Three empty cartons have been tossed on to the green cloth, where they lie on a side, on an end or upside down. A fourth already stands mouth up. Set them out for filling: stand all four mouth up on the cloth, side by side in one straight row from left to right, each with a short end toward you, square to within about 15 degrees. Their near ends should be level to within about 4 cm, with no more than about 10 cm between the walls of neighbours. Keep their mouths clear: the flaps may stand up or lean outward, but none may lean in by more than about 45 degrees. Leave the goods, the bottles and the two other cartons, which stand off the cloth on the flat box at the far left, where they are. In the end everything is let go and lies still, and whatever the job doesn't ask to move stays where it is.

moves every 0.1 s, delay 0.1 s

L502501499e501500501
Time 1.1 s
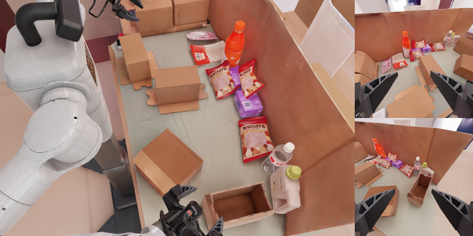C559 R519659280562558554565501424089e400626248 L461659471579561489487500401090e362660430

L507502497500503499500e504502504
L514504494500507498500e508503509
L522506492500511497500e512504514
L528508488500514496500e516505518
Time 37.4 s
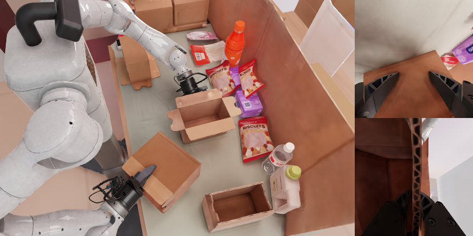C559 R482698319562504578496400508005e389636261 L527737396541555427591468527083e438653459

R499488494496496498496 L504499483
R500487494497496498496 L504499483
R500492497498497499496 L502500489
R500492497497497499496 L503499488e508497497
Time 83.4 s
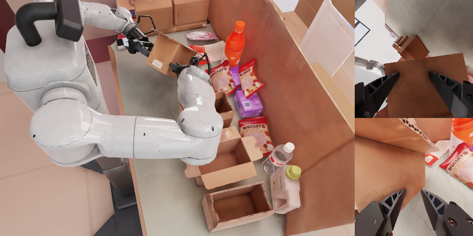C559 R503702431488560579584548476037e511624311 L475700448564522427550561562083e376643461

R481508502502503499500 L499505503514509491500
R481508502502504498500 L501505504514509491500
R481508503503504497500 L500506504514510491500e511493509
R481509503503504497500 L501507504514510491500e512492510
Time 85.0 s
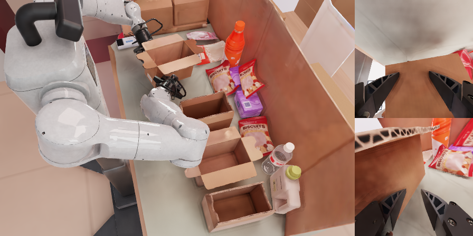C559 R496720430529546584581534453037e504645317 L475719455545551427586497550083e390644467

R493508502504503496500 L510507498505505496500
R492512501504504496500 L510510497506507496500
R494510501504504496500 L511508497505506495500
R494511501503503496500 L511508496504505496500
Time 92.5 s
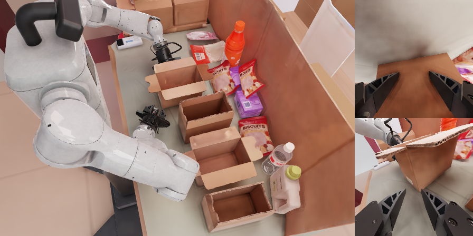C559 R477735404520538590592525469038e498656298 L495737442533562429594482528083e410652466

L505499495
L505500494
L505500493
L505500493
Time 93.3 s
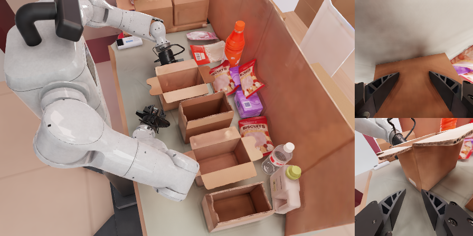C559 R477735404520538590592525469038e498656298 L498737438533562429594482528083e412652466

L502500497
L503499498
L502499498
L502500497
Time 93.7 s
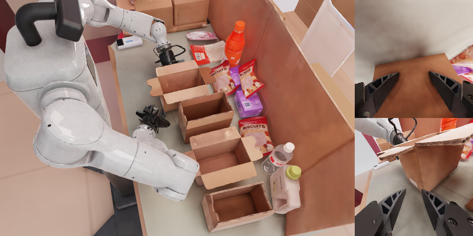C559 R477735404520538590592525469038e498656298 L499736438533563430594482528083e413651467

L502500496
L502500496
L502501496
L502501496
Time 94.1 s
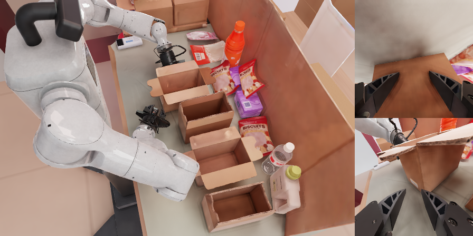C559 R477735404520538590592525469038e498656298 L499736437533563430594481528083e414651467

L502501496e505497502
L502500497e505496502
L502499498
L503499498
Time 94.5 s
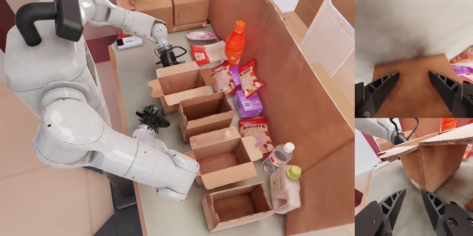C559 R477735404520538590592525469038e498656298 L500736436533563429594482528083e415650467

L502500497
L501501497
L501501498
L500501498
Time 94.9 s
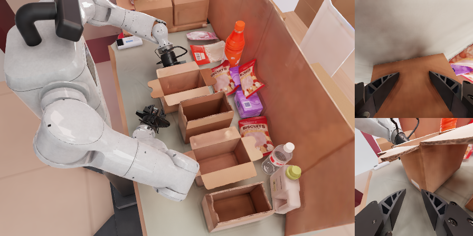C559 R477735404520538590592525469038e498656299 L501736436533563430594481528083e415650467

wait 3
R499499504499497493500
R498499508498495487500
R497499510497494484500
R496500510497494484500
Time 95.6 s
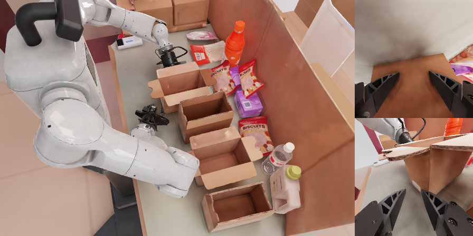C559 R476735406521537591596510474038e498656302 L501737436533563429594481528083e415650467

R496500511498494484500
R496501511498494484500
R497502510497494483500
R497502510497494483500
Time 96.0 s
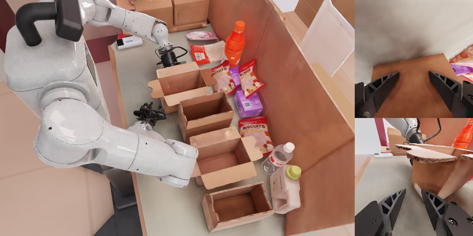C559 R475735410521535591597486483038e498656308 L501737436533563429594482528083e415650467

R496503510498494484500
R496503511498494484500
R496505510498494484500
R495505510498494484500
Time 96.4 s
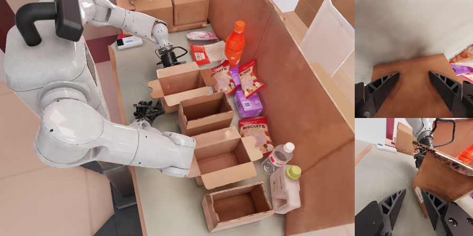C559 R474736414522533592591460493038e497657315 L501737436533563429594482528083e415650467

R501504507498497491500
R506501505
R510500504
R511499504
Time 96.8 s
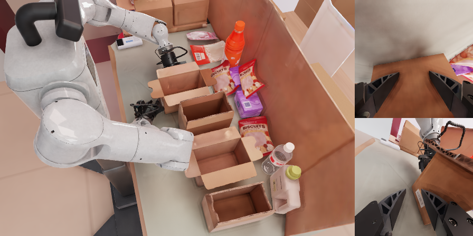C559 R475737416521533592590456495038e497657318 L501737436533563429594482528083e415650467

R507500502
R507500502
R507500502
R509500503
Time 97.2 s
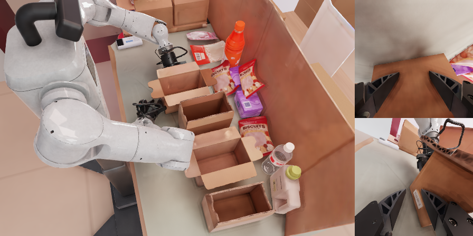C559 R477737417521533592590456495038e497656318 L501737436533563429594482528083e415650467

R509500502
R508500502
R507499502
R507499502
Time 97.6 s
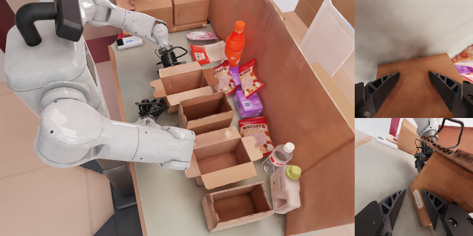C559 R479737417521533592590456495038e498656318 L501737436533563429594482528083e415650467

R507500502
R506500502
R506500501
R506499502
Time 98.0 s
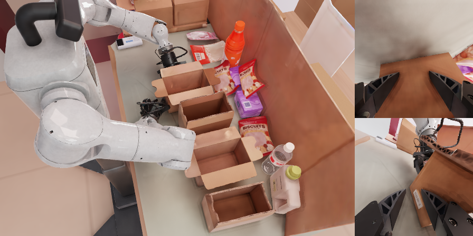C559 R481737418521533592590456495038e498655318 L501737436533563429594482528083e415650467

R506500502
R506500502
R505500501
R505499502
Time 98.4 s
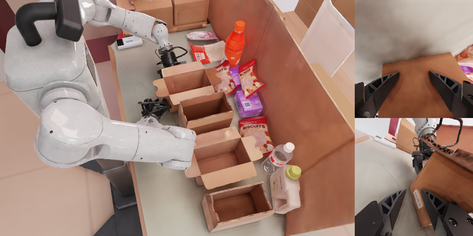C559 R482737418521533592590456495038e498655318 L501737436533563429594482528083e415650467

R506499502
R506499502
R505500501
R504500501
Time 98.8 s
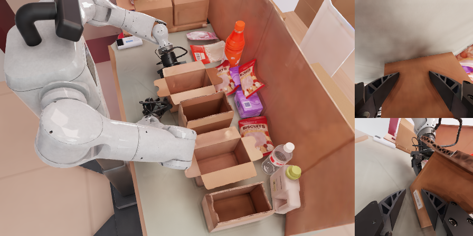C559 R483737419521533592590456495038e499655318 L501737436533563429594482528083e415650467

R503500500
R503500500
R502500500
R502500501
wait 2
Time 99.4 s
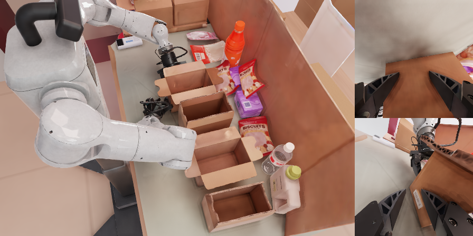C559 R484737419522533592589456495038e499655318 L501737436533563429594482528083e415650467

hold
hold
R495499498501500502500 L498499506
R490499496502499505500 L496498511
R487500494502499506500 L496498515
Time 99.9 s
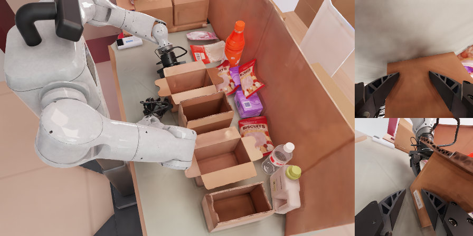C559 R482736418520532593591459494038e499655317 L499737438532563429594482527083e415650467

R487501493501499506505 L498497516
R486500493501499507505 L498496516
R487500493501499506500 L498495516
R487501493501499506517 L498495515
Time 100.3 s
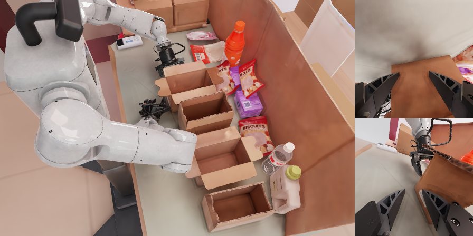C559 R478736416517532593594466494043e499655315 L498736442532563429594482527083e415649468

R487501494501499506516 L499495513
R489501494501499505509 L499495512
R490501495501499504500 L499496511
R491502495500500504516 L499496510500499500505
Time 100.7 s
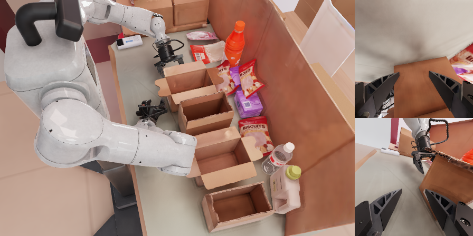C559 R475736415514531594596473494058e498656314 L496735446533563429594482528083e415649468

R491501495500499504516 L500495509500500500505
R491500496501499504510 L500495508
R493501496501500503500 L501495508
R493501496500500503500 L500496507
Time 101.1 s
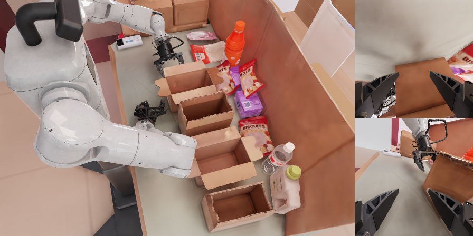C559 R472736414512531594597478495074e498656312 L495734449532563429595483527087e415648468

R493500496500499503500 L500496507
R495500497 L501496506
R496501497501500502516 L501496506
R496500498501500502516 L501496505
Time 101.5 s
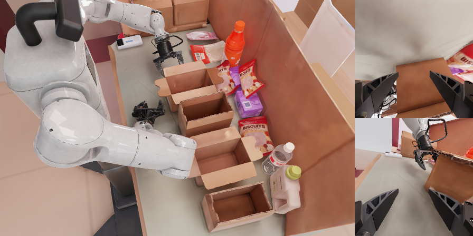C559 R470736413511530595598481495084e498657312 L495733450532563429595483527087e415647469

R495501497500500502509 L501496505
R496501497 L501497505
R496501497 L501497505
R496501497500499502500 L501497504
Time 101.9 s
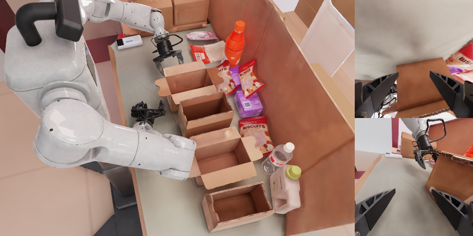C559 R469736412511530595598482495089e498657311 L495732451532563429595483527087e414647469

R495501498 L501496504
R496501497 L501496504
R496500498500500502500 L501496504
R495501497 L501497504
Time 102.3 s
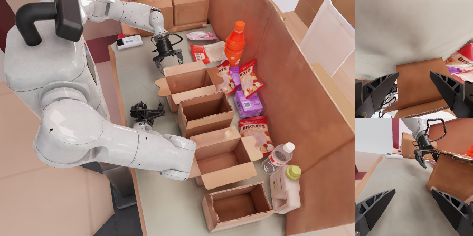C559 R468736412510530595599484495089e498657311 L494732452532563429595483527087e414647469

R495501497500500502500 L501497504
R496500498 L501497504
R496500498501499502500 L501496504
R496501498 L501496505
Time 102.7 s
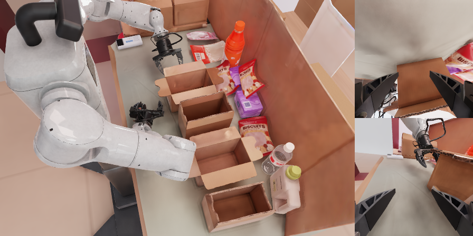C559 R467735412509529595599486495089e498657311 L494731453532563429595483527087e414647469

R498502497 L501497504
R498501498 L501498503
R498501498 L501498502
R498501499 L502498502
R498501499 L502498502
R498500499 L501499501
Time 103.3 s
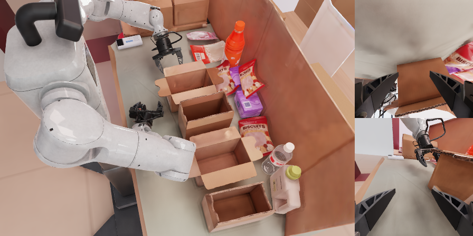C559 R467736411508529595599486496089e498657310 L494731453532563429595482527087e414646469

hold
hold
hold
hold
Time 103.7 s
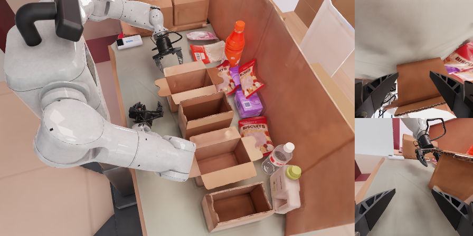C559 R467736411508529595599487496089e498657310 L494731454532563429594482528087e414646469

hold
hold
hold
hold
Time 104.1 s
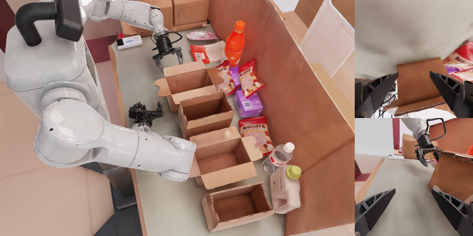C559 R466736411508529595599487496089e498657310 L494731454532563429594482528087e414646469

hold
hold
hold
hold
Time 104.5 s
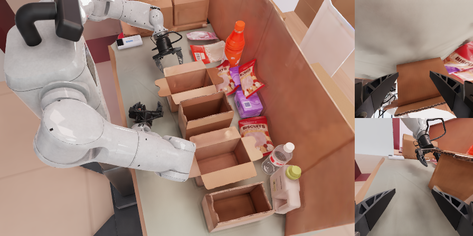C559 R466736411508529595599487496089e498657310 L494731454532563429594482528087e414646469

hold
hold
hold
hold
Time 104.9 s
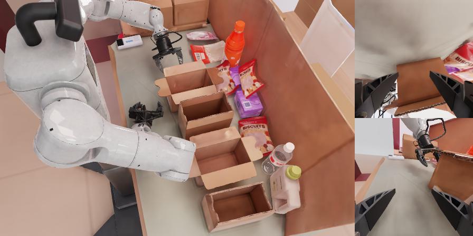C559 R466736411508529595599487496089e498657310 L494731454532563429594482528087e414646469

done
